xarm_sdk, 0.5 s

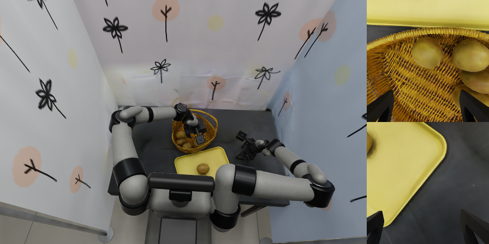R 311 -297 123, 9 47 -88, 85 -50 -18, 75. L 396 -60 131, -5 -17 -98, -37 92 -14, 63. Camera -157 -1 1197, 51 1 -86, 7 -100 2
right.set_servo_cartesian([311.4, -296.8, 123.0, -168.3, -26.4, 54.4])
right.set_gripper_position(710)
left.set_servo_cartesian([395.5, -59.9, 130.7, -171.7, -6.3, -159.1])
left.set_gripper_position(593)

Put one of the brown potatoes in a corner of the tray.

right.set_servo_cartesian([311.5, -296.8, 122.9, -168.3, -26.4, 54.4])
right.set_gripper_position(704)
left.set_servo_cartesian([388.5, -73.3, 72.6, -171.7, -5.8, -160.0])
left.set_gripper_position(608)
